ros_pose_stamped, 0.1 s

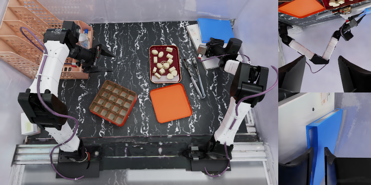R 604 -390 42, 83 40 -39, 43 -2 90, 19. L 360 142 232, 1 -67 -74, 97 -17 17, 61. Camera -10 23 894, 34 0 -94, -1 -100 -1
right_pose: {position: {x: 0.6037, y: -0.3900, z: 0.0419}, orientation: {x: 0.513, y: 0.656, z: 0.497, w: 0.244}}
right_gripper: {position: 0.0189}
left_pose: {position: {x: 0.3599, y: 0.1422, z: 0.2324}, orientation: {x: 0.733, y: 0.576, z: -0.220, w: 0.287}}
left_gripper: {position: 0.0606}

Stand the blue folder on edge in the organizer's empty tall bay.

right_pose: {position: {x: 0.6089, y: -0.3826, z: 0.0390}, orientation: {x: 0.514, y: 0.657, z: 0.497, w: 0.240}}
right_gripper: {position: 0.0187}
left_pose: {position: {x: 0.3599, y: 0.1421, z: 0.2326}, orientation: {x: 0.733, y: 0.576, z: -0.220, w: 0.287}}
left_gripper: {position: 0.0604}
